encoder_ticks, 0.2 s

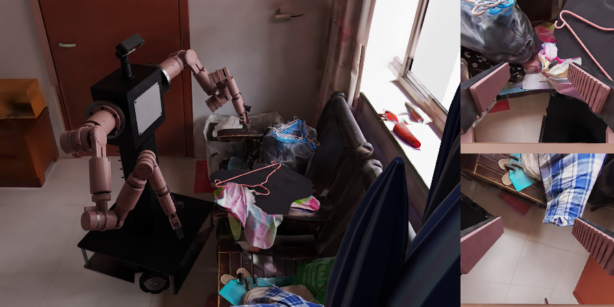R joints -73 53 120 -129 55 135 -16, 388 -448 483, 30 -2 -95, 62 -76 21, 81. L joints -113 -79 124 -141 -14 136 -69, 398 390 478, 34 8 -94, 16 -99 -2, 72. Camera 939 -1419 1594, -28 78 -56, 94 34 0
1213,2651,3413,575,2676,3580,1866,81,765,1151,3460,445,1886,3599,1260,72

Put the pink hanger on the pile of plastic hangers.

1213,2651,3413,574,2676,3580,1866,81,744,1068,3635,540,2017,3596,1110,61
